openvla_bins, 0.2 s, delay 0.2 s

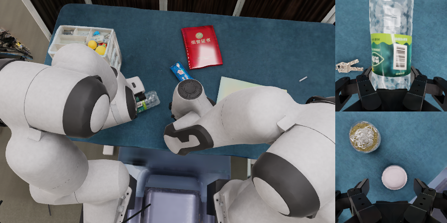R 51 47 1047, -3 34 94, 55 79 -26, 75. L -154 -14 1118, 10 29 95, 43 85 -31, 59. Camera 1077, 0 -34 -94

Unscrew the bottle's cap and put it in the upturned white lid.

124 120 113 128 124 130 224 128 127 116 127 128 127 57
